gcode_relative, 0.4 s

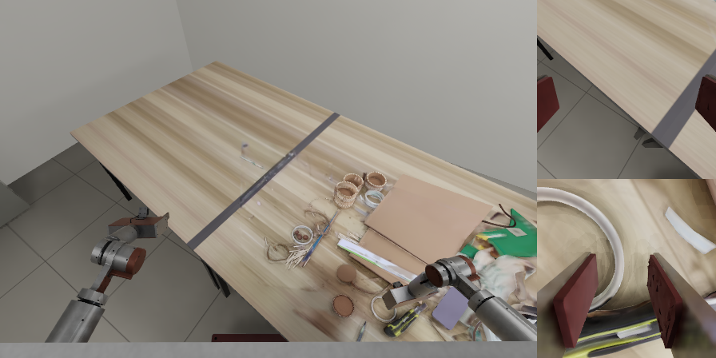R 313 -462 29, 0 -1 -100, 23 -97 1, 30. L 558 421 241, 75 1 -66, 2 -100 1, 84. Base. Camera 65 1 1042, 64 0 -77, 0 -100 -1

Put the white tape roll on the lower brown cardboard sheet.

T1 G91 G1 X-2.2 Y-0.1 Z-10.9 A0.0 B0.1 C0.0 S30.9
